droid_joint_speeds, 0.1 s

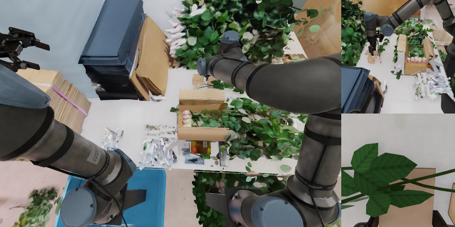R joints -73 -130 -86 -51 91 -163, 709 -223 12, 4 4 -100, 1 100 4, 74. L joints -34 -101 -71 -151 57 157, 428 435 435, 7 -86 -50, -100 -9 1, 88. Camera 69 2 761, 46 4 -89, 5 -100 -3

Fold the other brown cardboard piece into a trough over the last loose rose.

[0.06, 0.07, -0.23, 0.50, -0.18, 0.02, 0.40, 0.00, 0.00, 0.00, 0.00, 0.00, 0.00, 0.00]
